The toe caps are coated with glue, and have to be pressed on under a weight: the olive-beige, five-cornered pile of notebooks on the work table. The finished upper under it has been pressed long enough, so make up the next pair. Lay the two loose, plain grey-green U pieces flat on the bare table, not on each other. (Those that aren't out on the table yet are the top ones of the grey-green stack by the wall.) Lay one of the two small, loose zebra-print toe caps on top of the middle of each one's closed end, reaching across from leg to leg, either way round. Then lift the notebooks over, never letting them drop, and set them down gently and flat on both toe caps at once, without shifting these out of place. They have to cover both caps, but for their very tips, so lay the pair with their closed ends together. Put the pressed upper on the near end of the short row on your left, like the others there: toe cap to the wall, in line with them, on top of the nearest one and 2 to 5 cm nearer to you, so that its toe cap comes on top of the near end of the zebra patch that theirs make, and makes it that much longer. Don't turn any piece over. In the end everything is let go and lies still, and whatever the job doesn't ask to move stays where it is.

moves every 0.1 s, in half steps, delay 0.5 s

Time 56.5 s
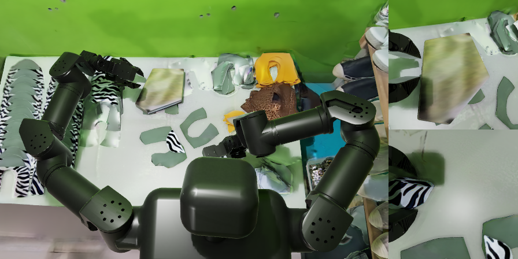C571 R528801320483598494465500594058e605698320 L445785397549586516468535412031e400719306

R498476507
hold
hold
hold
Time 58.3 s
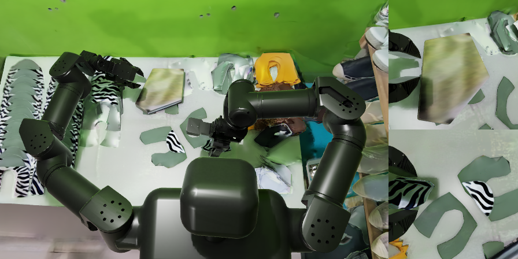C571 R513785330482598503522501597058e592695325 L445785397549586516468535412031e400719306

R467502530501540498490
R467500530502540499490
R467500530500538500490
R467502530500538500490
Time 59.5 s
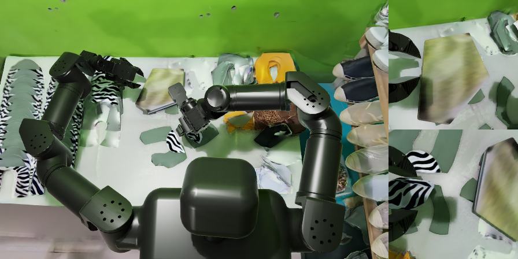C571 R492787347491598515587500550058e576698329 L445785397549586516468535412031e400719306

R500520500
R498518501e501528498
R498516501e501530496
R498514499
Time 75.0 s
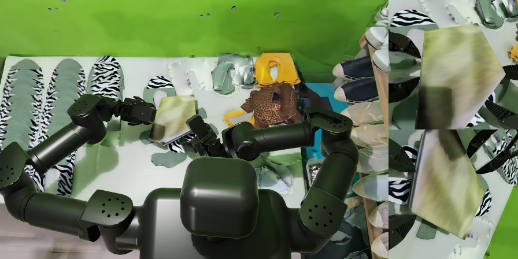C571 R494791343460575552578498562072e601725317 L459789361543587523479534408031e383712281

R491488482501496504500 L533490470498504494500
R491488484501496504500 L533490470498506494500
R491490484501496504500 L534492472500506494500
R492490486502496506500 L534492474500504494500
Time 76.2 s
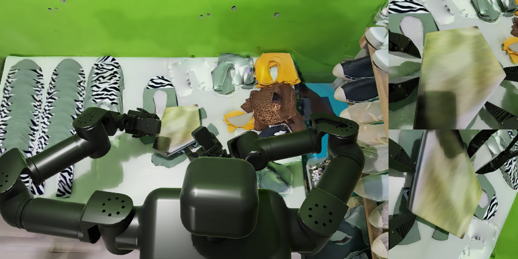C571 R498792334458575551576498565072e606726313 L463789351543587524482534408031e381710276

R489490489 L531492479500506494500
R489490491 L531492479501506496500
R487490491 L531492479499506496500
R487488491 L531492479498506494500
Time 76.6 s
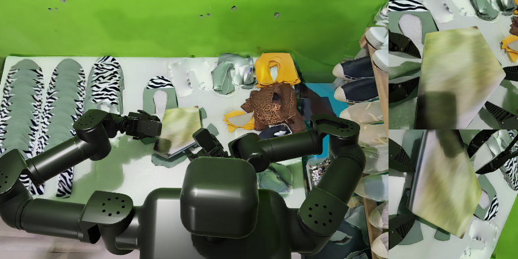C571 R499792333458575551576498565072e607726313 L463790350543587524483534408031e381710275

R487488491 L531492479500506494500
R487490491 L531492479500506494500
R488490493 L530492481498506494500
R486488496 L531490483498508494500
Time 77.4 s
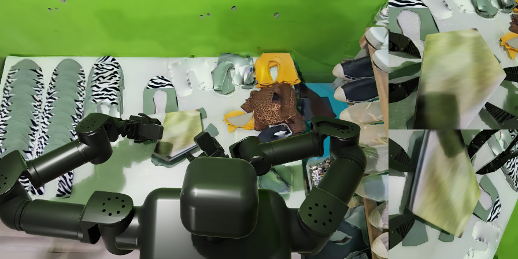C571 R500793330458575551576498565072e607727312 L464790347543587525483534408031e381710275

R485488498 L527490486498506494500
R485488498 L527490486498506494500
R485488500 L527490486498506494500
R485488500 L528490488498506494500
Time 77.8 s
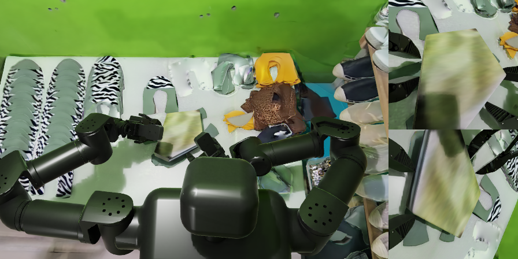C571 R500793330458575551576498565072e608727312 L464790347543587525483535408031e381710274

R485488500 L528490488500506494500
R485488500 L528490488500506494500
R485488500 L528490488499506496500
R485488500 L527490486499506496500
R485488500 L530490487500506494500
R485488500 L530490487500508494500
R485488500 L528490488500508494500
R485488500 L527490486500506494500
R485488500 L527490486500506494500
R485488500 L527490486498506494500
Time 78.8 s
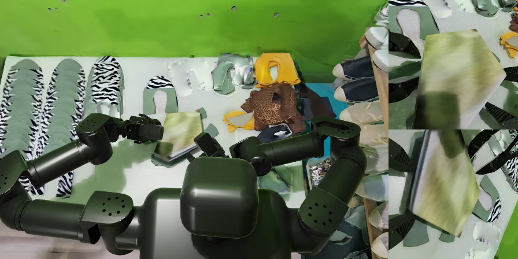C571 R500793330458575551576498566072e608727312 L464791347542587524483534407031e381710275

R485488500 L527490486498506494500
R485488500 L527490486498506494500
R485488500 L527490486498506494500
R486492502505498505500 L528492488505506495500
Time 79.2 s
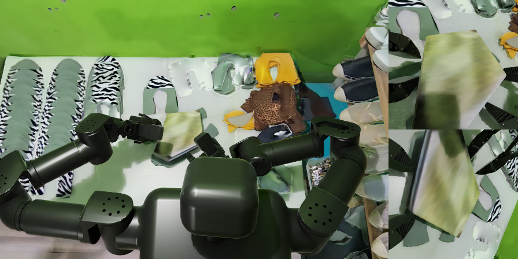C571 R500793330458575551576498565072e608727312 L464790347543587525483535408031e380710274

R487498504510498506500 L528494490509506495500
R487504504512498505500 L526498490512508497500
R488508503512498505500 L526502489510508497500
R489506499507498504500 L525504487505506496500
R488506495 L525504485501506496500
R488504495 L523504485500506494500
R489504497 L523506485500506494500
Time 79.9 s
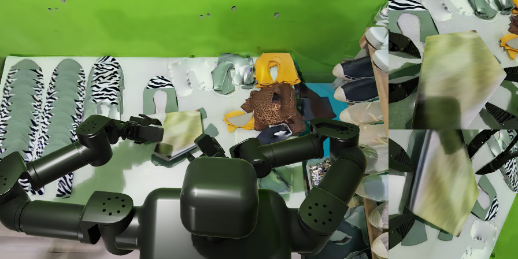C571 R500794331457572555576495565072e608728311 L464791348542586530482540410031e380710274

R488502495502496506500 L521506486499504496500
R488502495502496506500 L521504486
R491502496 L521502488499504496500
R491502498 L520502488501506496500
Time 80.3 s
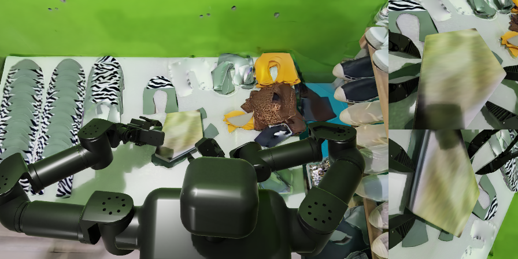C571 R500797331457570557576493565071e608731310 L465793347542585532482542411031e380710273

R493502496 L514502490499506496500
R493502496 L507502490498504494500
R498500492499498502524 L501500489
R501498489499498502524 L493500491
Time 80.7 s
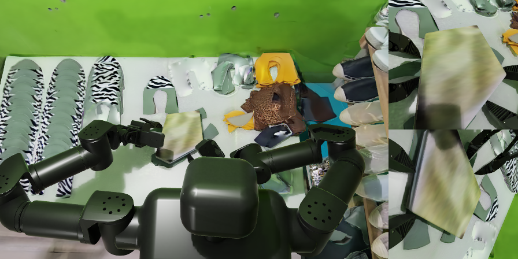C571 R500798330456569558575493566071e608732309 L464795347542585532482542411031e380711273

R507488488498500501519 L490490494
R512480490500500500509 L485480500
R510478493 L487474504
R512476497 L495474504
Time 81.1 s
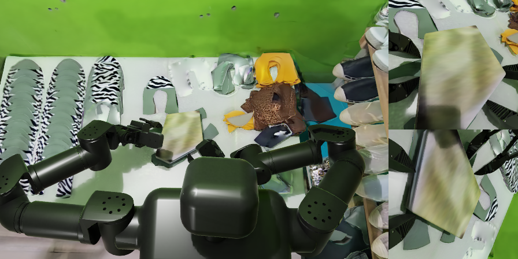C571 R499799330455568558575494566074e608732308 L465795347545584532481543412031e380710272

R510474497 L499476502
R510470497 L499476502
R510470497 L499476502
R510470497 L501474502
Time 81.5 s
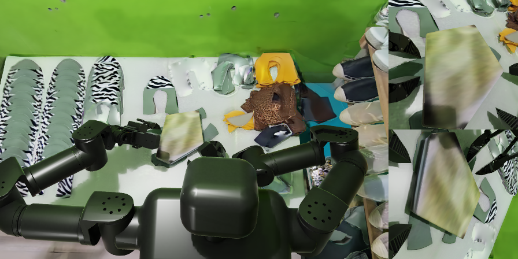C571 R501796327454568557574495567095e610730308 L462792346545584530481542411031e379708270

R508474498 L499478502
R508474498 L499478502
R508472498 L501478502
R508470498 L501476502
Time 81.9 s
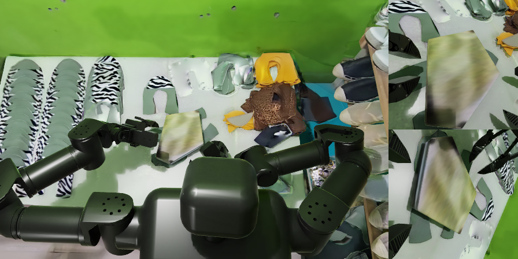C571 R502790326454568557574495567095e612728308 L462788346546584530481542412031e379706268

R510470497 L501476502
R510470497 L501474502
R506480500 L501482502
R502490501 L499492502
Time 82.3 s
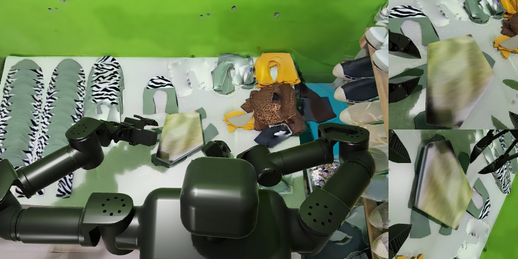C571 R504785325454568557574495567095e614725308 L462784346546584530481542412031e379705267

R502498501
hold
hold
hold
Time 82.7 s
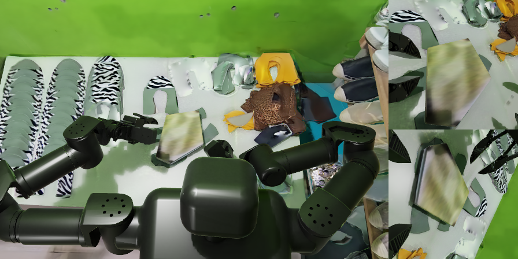C571 R505780324454568557574495567095e615723307 L462780346546584530481543412031e378704267

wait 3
L502498501e501502502
L507498509499496496500e502504506
L511496518500492492500e501506510
L514496529501490487500e502510516
L519494538500486484500e504512520
L522492548501482481500e505514526
L522490556500478479500e508516527
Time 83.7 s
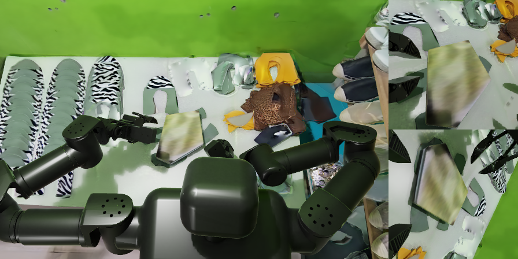C571 R505780324454568557575495566095e615722307 L462780347546583531482543411031e379704267

L520490565499474475500e509518531
L519488574499470473500e510518535
L513492577497466474500e513520538
L511492582497464476500e516520541
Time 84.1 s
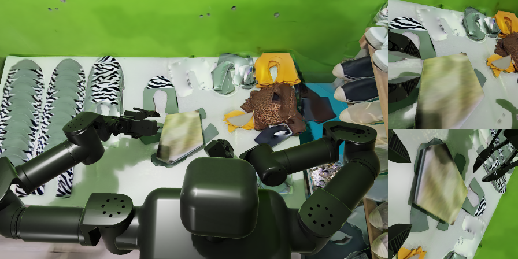C571 R505780324454568557575495566095e615722307 L466778354552577536496544410031e379706271

L507494583495462476500e518520543
L501498585493460475500e521520544
L497504584492456477500e523520545
L492510581490454480500e526520547
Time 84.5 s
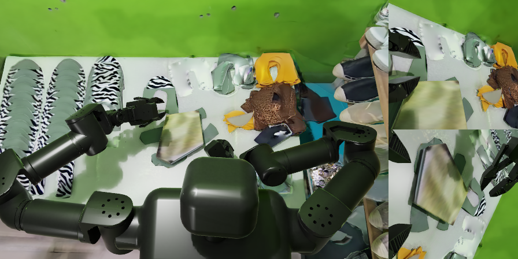C571 R505780324454568557575495566095e615722307 L470775368557567547524541412031e381710277

L492516573486456481500e528520548
L485524566483454484500e530520548
L485530558482454486500e532518547
L488532547480456489500e536516546
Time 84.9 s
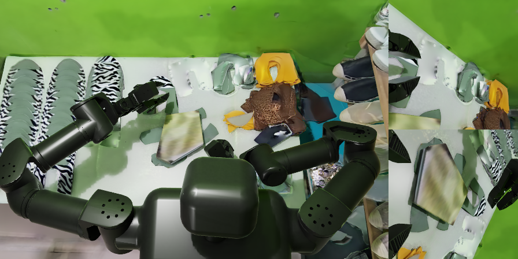C571 R505780324454568557575495566095e615722307 L471774386552560561556530423031e385714286

L489538536475458492500e538514545
L494540523473460493500e540514545
L498536515474462495500e539512543
L501536504470466498500e541510541
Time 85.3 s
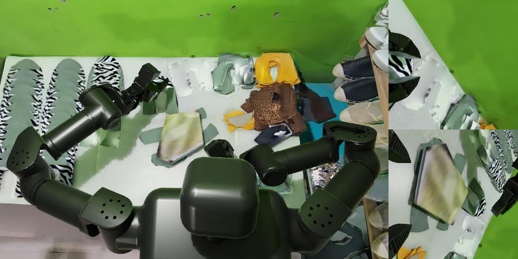C571 R505780324454568557575495566095e615722307 L469779400537561569582513444031e391718296

L508534492469470500500e542508540
L510530485469474500500e541506536
L515526479471478502500e540506532
L518522474472480504500e540506530
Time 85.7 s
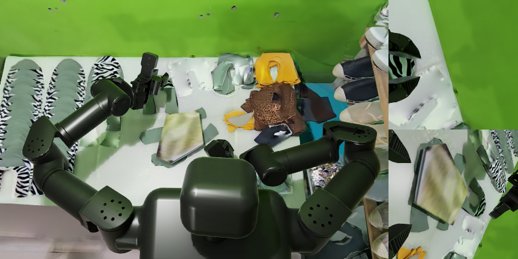C571 R505780324454568557575495566095e615722307 L467787404520573565596500471031e399720305

L522516469471482502500e539504528
L522512469472486504500e537502527
L519508470474490505500e536502523
L521504471478492502500e531502520
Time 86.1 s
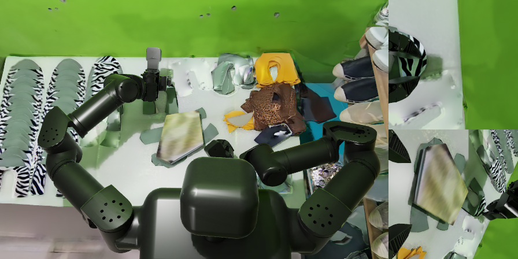C571 R505780324454568557575495566095e615722307 L468793401508586550600496491031e407722312

L518502474480494502500e525500516
L517498479484496502500e525500514
L514498484488496503500e520500511
L511498487490498503500e515500508
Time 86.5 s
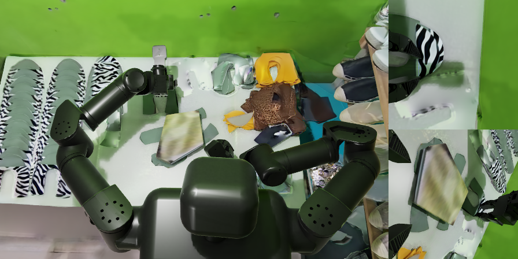C571 R505780324454568557575495566095e615722307 L473796394501595531600498503031e414723317

L506498492e510500506
Le502500501
hold
hold
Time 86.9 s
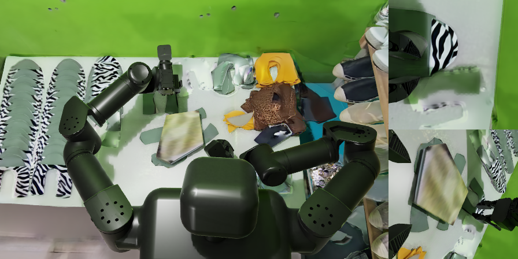C571 R505780324454568557575495566095e615722307 L476796389499598520600500507031e419723320

hold
hold
L500500500500500500524
L500500500500500500524
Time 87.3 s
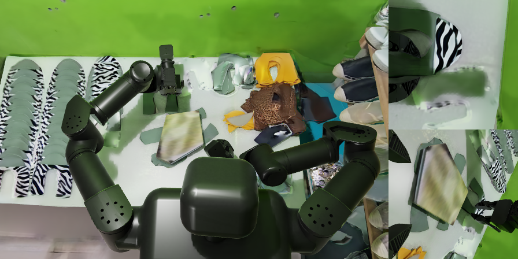C571 R505780324454568557575495566095e615722307 L476796388498598517600500508031e420723320

L500500500500500500519
L500500500500500500507
hold
hold
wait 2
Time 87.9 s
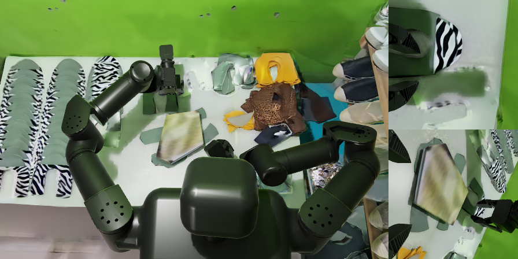C571 R505780324454568557575495566095e615722307 L476796388498598517600500508053e420723320

L501512502
L501524504
L501524502
L498522499
L498522501e501492504
L498516499498500501469e501490504
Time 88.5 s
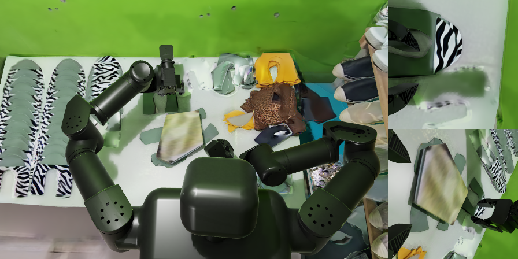C571 R505780324454568557575495566095e615722307 L477796388499598518600500507055e420723320

L496504501501500502469
L498502501500500500476
L501506496500502500487
L501504498500502500487
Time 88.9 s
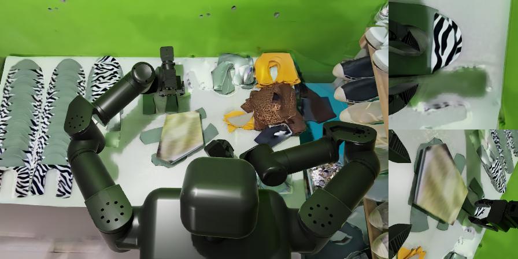C571 R505780324454568557575495566095e615722307 L477801388499598517600500507055e421723321

L501504498498500501487
L499492496
L499480498
L500470500
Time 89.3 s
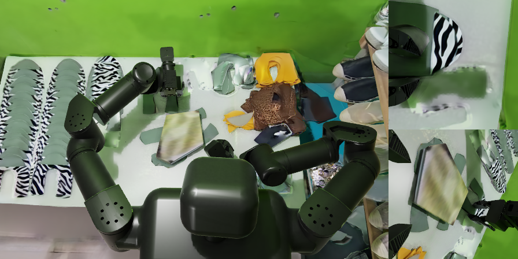C571 R505780324454568557575495566095e615722307 L476800389498598518600501508038e421722321

L499466504
L499464504
L499464504e491468505
L499464504e489464505
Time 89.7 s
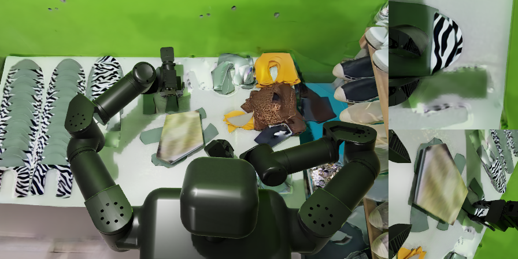C571 R505780324454568557575495566095e615722307 L477800388498599516600501507038e421722321

L495464505
L497466505
L497466505
L499472504
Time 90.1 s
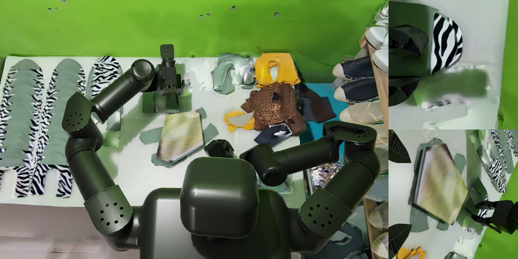C571 R505780324454568557575495566095e615722307 L477794388499599516600500507038e420719321

L499484504e494476502
L499494502e494480502
L495494504
L497496503
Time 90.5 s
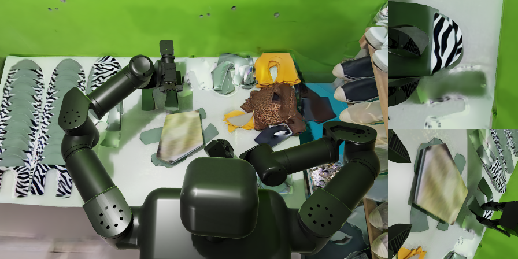C571 R505780324454568557575495566095e615722307 L477788388498599516600501507038e419715322

L499496502
hold
hold
hold
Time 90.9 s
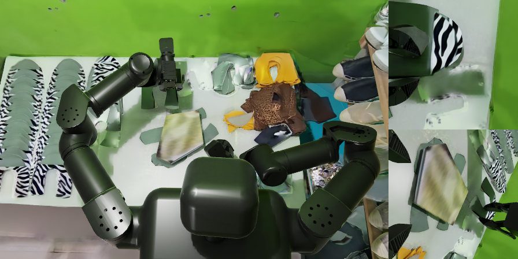C571 R505780324454568557575495566095e615722307 L477786388498599517600501507038e419712323

hold
hold
hold
L485502500502502499490e488500493
L449508496e461498478
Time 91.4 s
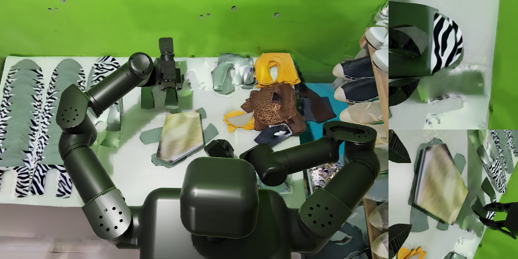C571 R505780324454568557575495566095e615722307 L477786389498599517600501507038e418712322

L400514485504504499490e429496456
L362520468504504499490e406494433
L339524446502506499490e396492413
L336524426500506500490e401488399
L343520409496506501490e412486394
L367516404494504502490e430484399
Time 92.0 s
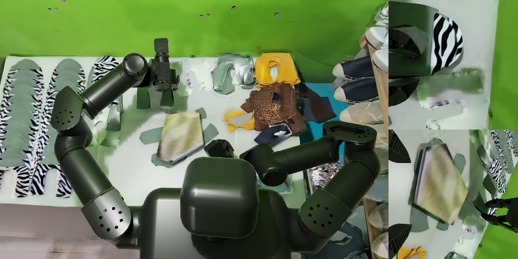C571 R505780324454568557575495566095e615722307 L467787388499598519600500505038e411711317

L399512416494502502490e451486416
L443508443e472492446
L480504474e490496478
L498500494
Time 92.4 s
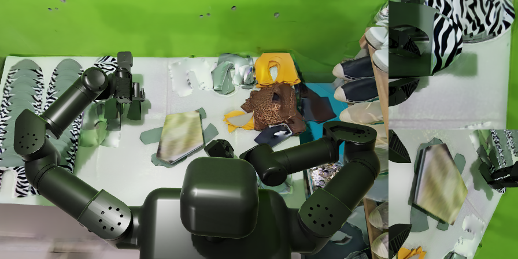C571 R505780324454568557575495566095e615722307 L434791374500598520600499501038e393709300

hold
hold
hold
hold
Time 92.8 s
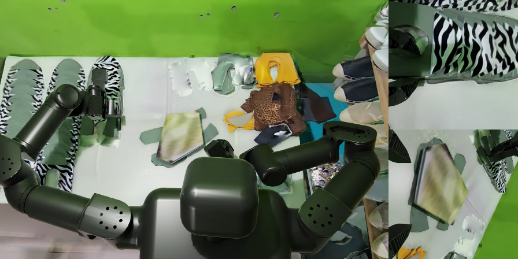C571 R505780324454568557575495566095e615722307 L420793362500599517600500500038e385707287

L500514500
L500524500
L501532498
L501524498
L499512498500500500514
L500504500500500500512
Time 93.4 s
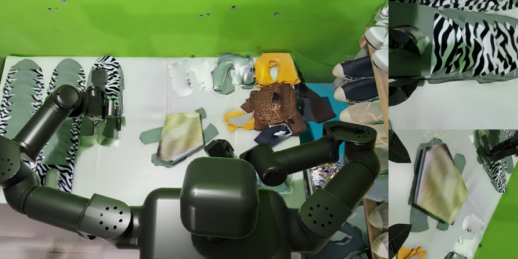C571 R505780324454568557575495566095e615722307 L420793362500598518600500500038e384707287

L500502500500500500509
hold
hold
hold
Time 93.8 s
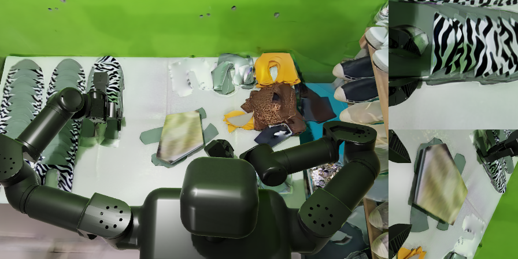C571 R505780324454568557575495566095e615722307 L420797362500598518600500500039e385708287

hold
L500490500
L500476500
L500472500
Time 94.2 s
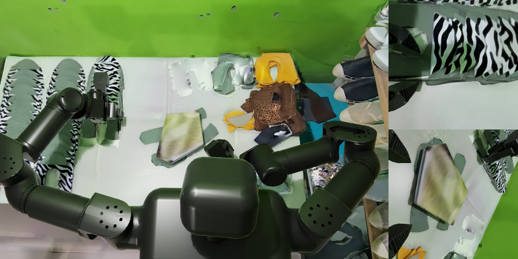C571 R505780324454568557575495566095e615722307 L420798362500598518600500500048e385708287

L501470504
L501470502
L501466502
L501466502
L501466502
L501466502
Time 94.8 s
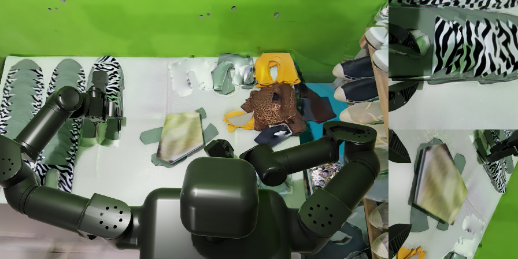C571 R505780324454568557575495566095e615722307 L420794362500599517600500500048e384707287

L501466502
L501472504
L501486504
L501494502
